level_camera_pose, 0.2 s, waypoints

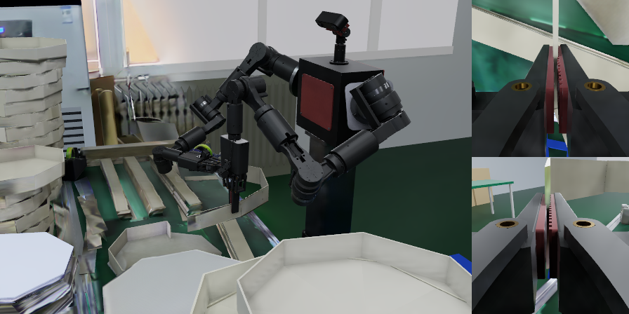R -16 709 1799, 81 0 -59, -59 0 -81, 2. L -6 692 1454, -1 100 0, -57 0 82, 2. Camera 920, 0 34 94, 100 0 0
R496677700581500441441500419002 L499673613499600500443500582002

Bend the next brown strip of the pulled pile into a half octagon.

R496677700581500442442501419000 L500673614499600500450500587000
